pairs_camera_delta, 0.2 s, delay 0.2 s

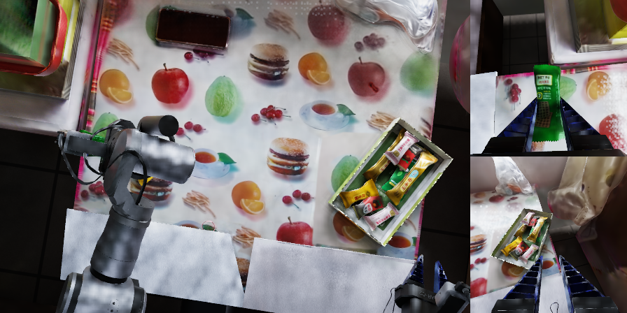R 383 209 932, 29 -73 62, 94 35 -2, 33. L -276 -19 1012, -54 -8 83, 21 -98 4, 42. Camera 1084, 0 -4 -100

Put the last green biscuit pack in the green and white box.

R: grip=+1 | L: position x=+29 y=+4 z=-20 rotation rx=+1.1 ry=+0.3 rz=+4.2 grip=-5
